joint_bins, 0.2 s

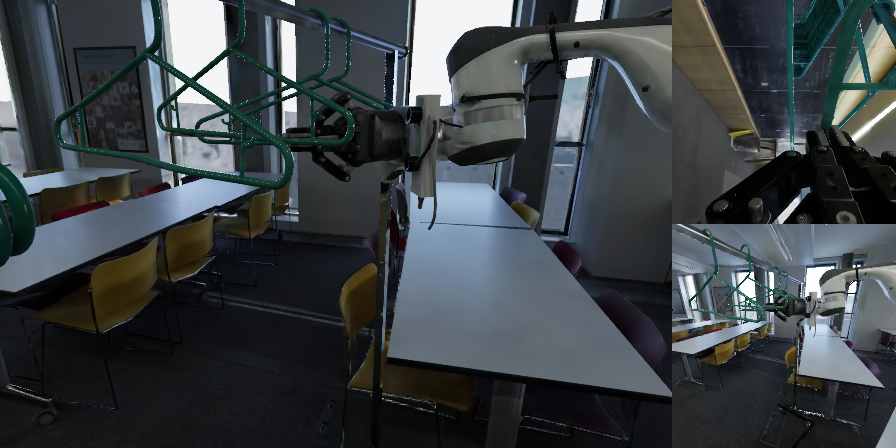R joints 36 -2 -8 -102 97 124 -13, 531 471 669, 12 99 -1, 0 1 100, 8. Camera 56 728 710, 79 -55 -28, -57 -82 1

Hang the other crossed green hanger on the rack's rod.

128 128 128 126 129 128 126 0
